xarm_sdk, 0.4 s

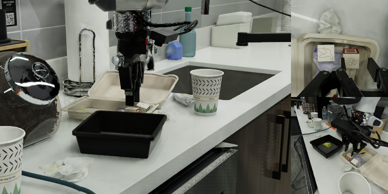R 548 491 60, -6 -2 -100, -100 8 6, 42. Camera -592 232 366, 95 19 -25, 19 -98 0
arm.set_servo_cartesian([548.4, 490.5, 60.4, 176.4, -1.5, -94.3])
arm.set_gripper_position(408)

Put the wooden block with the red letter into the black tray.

arm.set_servo_cartesian([553.3, 493.5, 36.9, 177.0, -0.2, -93.3])
arm.set_gripper_position(402)
